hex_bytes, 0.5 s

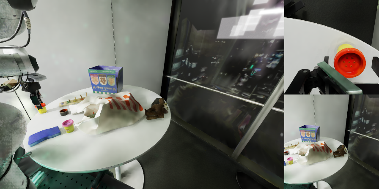R -644 378 564, 0 100 0, -63 0 77, 75. Camera 426, 2 43 90, 100 -4 0

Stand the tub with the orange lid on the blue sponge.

8077FE7FF800800800261
